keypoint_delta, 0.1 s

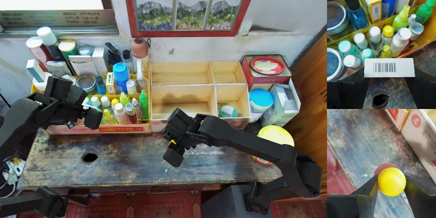R 51 695 286, -35 91 21, 50 0 87, 31. L -274 608 379, 23 81 53, 91 1 -42, 44. Camera 860, 1 84 54, 100 -1 0

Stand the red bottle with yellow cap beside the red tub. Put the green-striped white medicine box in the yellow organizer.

R500500500503500505497500495 L485478552482500513488500496
